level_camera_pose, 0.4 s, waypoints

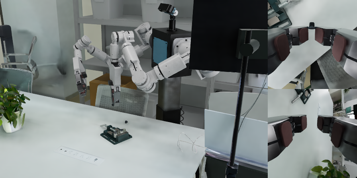R -345 692 1816, 20 51 -84, -23 -81 -54, 38. L -121 754 1767, 0 100 1, -25 -1 97, 20. Camera 885, 0 34 94, 100 0 0
R414673704520551416477419446038 L470688692500600501475499597020

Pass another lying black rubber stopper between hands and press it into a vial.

R425671699519551416477419446038 L459680685496596529476471592020
